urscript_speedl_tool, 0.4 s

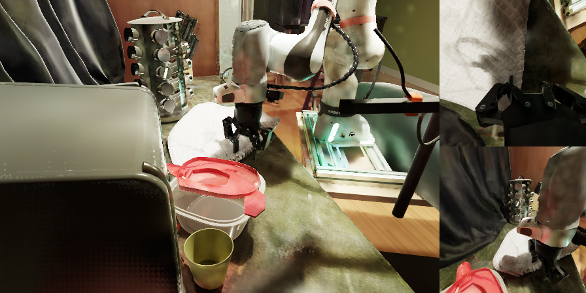R 69 432 682, -1 100 1, 83 1 -55, 59. Camera 455, 0 51 86, 100 1 0

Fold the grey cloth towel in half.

speedl(in_tool([-0.009, 0.006, -0.025, 0.01, 0.00, -0.04]), a=5)
rq_move(81)
